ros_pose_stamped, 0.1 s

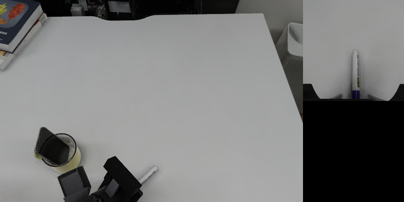R 303 44 27, 53 -54 -66, -72 -69 -1, 50. Camera 147 -19 771, 52 -1 -86, 0 -100 1
pose: {position: {x: 0.3027, y: 0.0444, z: 0.0268}, orientation: {x: 0.835, y: -0.361, z: 0.383, w: 0.160}}
gripper: {position: 0.0496}

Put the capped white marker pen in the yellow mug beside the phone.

pose: {position: {x: 0.2980, y: 0.0448, z: 0.0141}, orientation: {x: 0.845, y: -0.354, z: 0.366, w: 0.164}}
gripper: {position: 0.0504}
